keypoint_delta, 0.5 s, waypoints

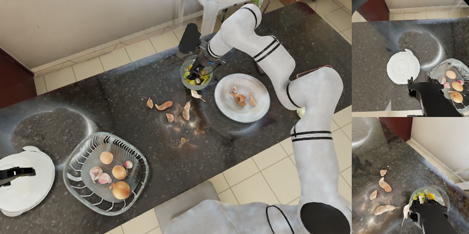R 60 584 413, -27 93 24, 34 -14 93, 26. L -438 502 11, -7 100 5, 92 4 40, 61. Camera 645, 0 93 36, 100 0 0

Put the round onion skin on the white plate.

R484471473500502486496502497 L500500500504500502496500498
